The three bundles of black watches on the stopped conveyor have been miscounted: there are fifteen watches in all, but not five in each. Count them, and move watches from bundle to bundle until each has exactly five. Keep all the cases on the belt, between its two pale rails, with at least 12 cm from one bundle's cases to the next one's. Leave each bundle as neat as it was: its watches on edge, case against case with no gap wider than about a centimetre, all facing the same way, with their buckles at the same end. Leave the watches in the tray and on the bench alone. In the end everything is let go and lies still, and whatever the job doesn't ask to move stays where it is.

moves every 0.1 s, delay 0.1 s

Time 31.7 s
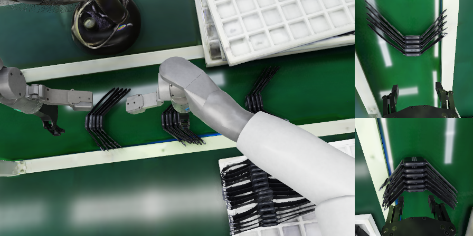C576 R489702297499600500492500600049e547611247 L409686294500600500507500400072e397585222

R497507500
R498508500500499500500e492498499
R499507500e493497500
R502504502
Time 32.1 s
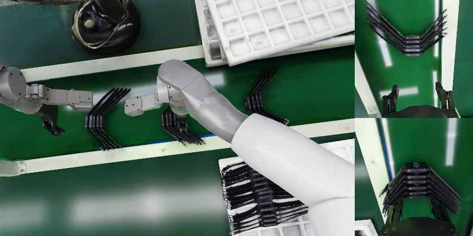C576 R488706296499600500491500600049e544612247 L409686294500600500507500400072e397585222

R500502501
R499502500
R499503500
R500503500
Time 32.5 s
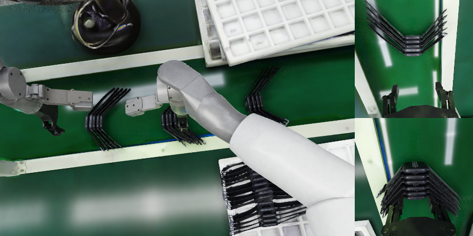C576 R488706296499600500491500600049e543612247 L409686294500600500507500400072e397585222

R500503500
R500503500
R501503500
R500500500
